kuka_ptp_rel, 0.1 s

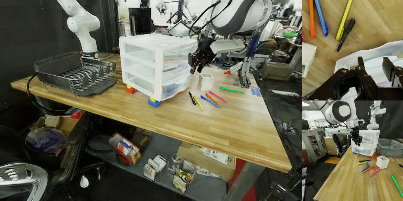R joints 14 21 -10 -120 2 158 4, 655 45 201, 27 -1 -96, 4 100 1, 31. Camera 180 530 445, 74 -39 -54, -46 -89 1

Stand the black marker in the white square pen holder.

PTP_REL {A1 1.54, A2 1.88, A3 -1.55, A4 -0.07, A5 -0.18, A6 2.21, A7 3.43}
